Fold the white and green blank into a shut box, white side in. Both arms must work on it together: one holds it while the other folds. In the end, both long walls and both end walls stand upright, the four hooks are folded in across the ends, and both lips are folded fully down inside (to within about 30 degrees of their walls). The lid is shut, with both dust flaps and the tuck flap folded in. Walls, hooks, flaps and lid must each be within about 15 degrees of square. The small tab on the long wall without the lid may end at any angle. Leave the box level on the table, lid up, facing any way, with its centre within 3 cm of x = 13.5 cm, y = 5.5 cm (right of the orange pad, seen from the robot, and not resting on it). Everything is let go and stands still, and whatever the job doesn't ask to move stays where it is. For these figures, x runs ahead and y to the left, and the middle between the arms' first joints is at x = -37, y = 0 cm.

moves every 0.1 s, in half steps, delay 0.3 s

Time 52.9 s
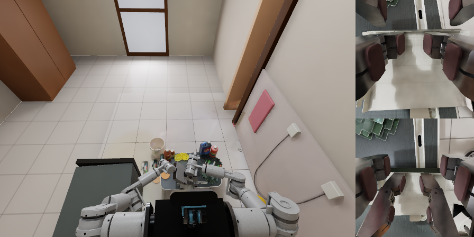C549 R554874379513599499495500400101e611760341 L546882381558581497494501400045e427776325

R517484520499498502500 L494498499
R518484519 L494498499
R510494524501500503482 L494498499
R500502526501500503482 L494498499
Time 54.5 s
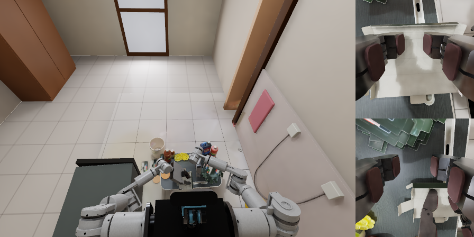C549 R559873399507600500495500400069e612755345 L538880380557582497494500400045e421778324

R499502528 L485498494501500509500
R498504525498500504500 L487498495501498507500e512508488
R496502524 L489498495501498507500e513510484
R499502523e483498499 L493498491499500506500
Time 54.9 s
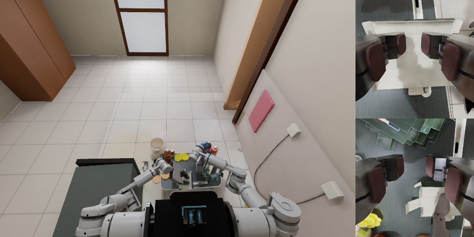C549 R559873404506600500495500400056e610753346 L535879379554584497495500400041e420778323

R498502519501500503488e488500497 L496500494
R496502516501500503488e494498499 L497504497501500503500
R500502515 L496506498
R500502515499500502500 L498506499499498502500
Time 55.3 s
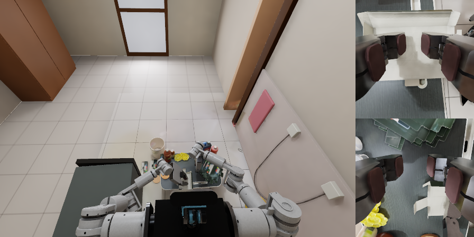C549 R558874409504600499494500400049e606751347 L532880378550587497495500400040e421779322

R498502514 L498506499e514504493
R499502513 L499504497501500503500e514504493
R498500510 L500504496
R498500510501500503500e501498503
